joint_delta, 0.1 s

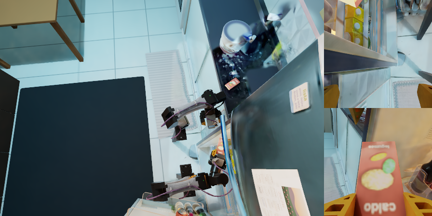R joints 4 31 20 -7 -56 -30, 195 -40 118, 48 86 -17, 87 -43 25, 41. L joints 17 63 69 -91 36 110, 178 143 134, 24 -55 -80, -96 -1 -28, 77. Camera -166 -89 1248, 4 31 -95, 99 -11 0

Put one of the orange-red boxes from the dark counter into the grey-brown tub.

R610576473572456463490 L500488481500530508499
